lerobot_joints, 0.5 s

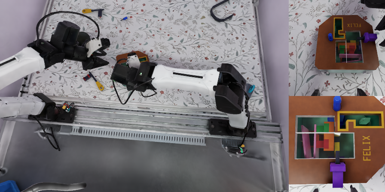R joints 77 120 97 -52 25 54, 171 34 91, 46 14 -88, 33 -94 3, 35. L joints -31 68 42 -24 28 29, 224 171 145, 25 -69 -68, -94 -33 -2, 41. Camera -154 -21 854, 31 2 -95, 8 -100 1
{"right_j1.pos": 76.8, "right_j2.pos": 120.3, "right_j3.pos": 97.0, "right_j4.pos": -51.8, "right_j5.pos": 24.5, "right_j6.pos": 54.1, "right_grip.pos": 37, "left_j1.pos": -30.6, "left_j2.pos": 67.9, "left_j3.pos": 42.0, "left_j4.pos": -23.8, "left_j5.pos": 27.9, "left_j6.pos": 29.0, "left_grip.pos": 44}

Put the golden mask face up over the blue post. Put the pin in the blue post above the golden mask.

{"right_j1.pos": 75.1, "right_j2.pos": 112.1, "right_j3.pos": 95.0, "right_j4.pos": -61.0, "right_j5.pos": 25.4, "right_j6.pos": 63.9, "right_grip.pos": 38, "left_j1.pos": -25.6, "left_j2.pos": 84.6, "left_j3.pos": 56.7, "left_j4.pos": -22.1, "left_j5.pos": 28.0, "left_j6.pos": 29.8, "left_grip.pos": 43}
